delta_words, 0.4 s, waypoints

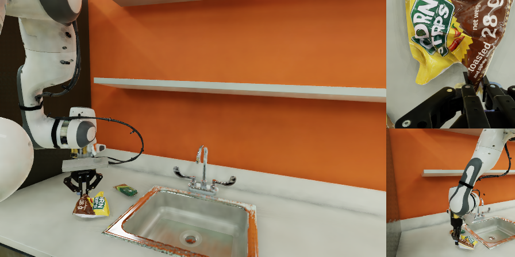R -402 403 679, -2 100 0, -86 -2 -51, 15. Camera 444, 1 16 99, 100 -6 0

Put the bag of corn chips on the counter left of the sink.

R right 2 up 2 near 1 cw 1 tipright 1 close 14
